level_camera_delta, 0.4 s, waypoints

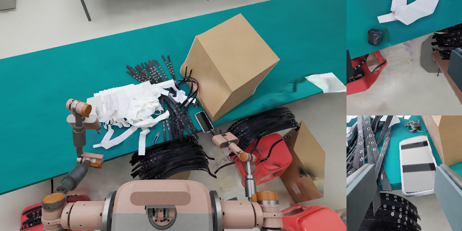R 301 1289 571, -40 49 77, 91 24 33, 46. L -447 1100 477, -2 100 -2, 100 2 0, 78. Camera 1419, 1 88 47, 100 -2 0

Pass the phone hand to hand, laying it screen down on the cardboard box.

R505544497494522565501 L500500500
